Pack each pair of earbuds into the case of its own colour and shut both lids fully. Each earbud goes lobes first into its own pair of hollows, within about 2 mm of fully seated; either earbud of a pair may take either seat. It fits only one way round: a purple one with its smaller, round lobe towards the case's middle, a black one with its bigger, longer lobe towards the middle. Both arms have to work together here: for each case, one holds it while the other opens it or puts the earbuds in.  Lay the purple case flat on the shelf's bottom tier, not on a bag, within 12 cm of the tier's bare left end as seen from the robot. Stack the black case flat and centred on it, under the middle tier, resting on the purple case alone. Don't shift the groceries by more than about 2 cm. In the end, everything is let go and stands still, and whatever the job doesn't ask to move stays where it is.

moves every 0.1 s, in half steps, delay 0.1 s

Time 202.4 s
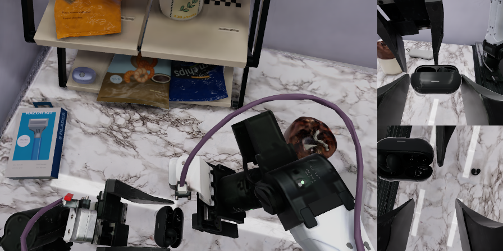C567 R505645272427568493499509600058 L493637262596475493493503400069

R517588551503490497500
R512592549503490497500
R503590547504488499500
R496598551505486503500
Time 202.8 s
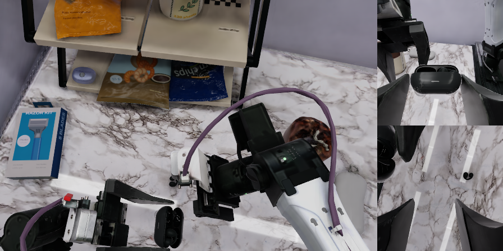C567 R503655279425565490493507599058 L493637262596474493493503400069

R504588543502490499500
R499586546504490499500
R495578547506490500500
R488580551507488502500
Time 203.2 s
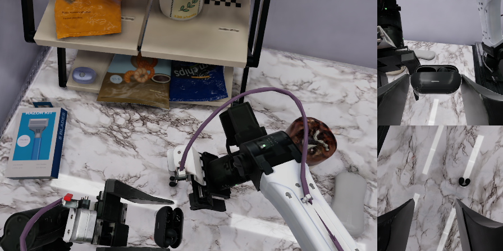C567 R500666284424563485486508599058 L493637262596474493493503400069

R492572544506490500500
R491568536504492501500
R496556530506492500500
R495548533506492500500
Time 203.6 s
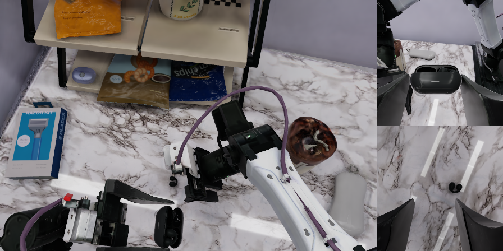C567 R497675289422560482482506598058 L493637262596474493493503400069

R498548530506494498500
R500548523503494497500
R504546513501496496500
R504542513501496496500
